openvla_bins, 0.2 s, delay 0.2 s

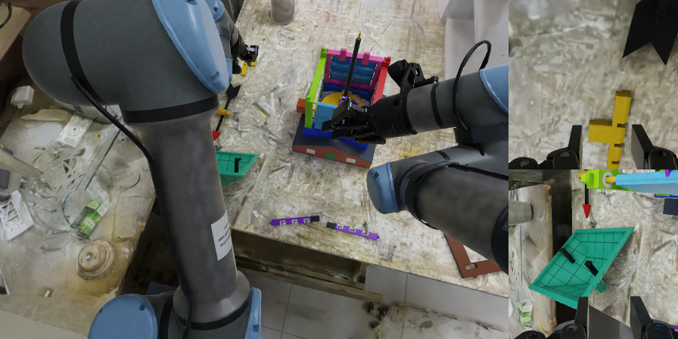R 162 -82 693, -64 9 77, 73 41 56, 30. L -35 -330 1023, 24 7 97, -97 -7 24, 35. Camera 885, -13 -40 -91

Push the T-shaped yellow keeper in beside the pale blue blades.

127 129 128 127 127 128 85 127 127 131 129 127 131 104
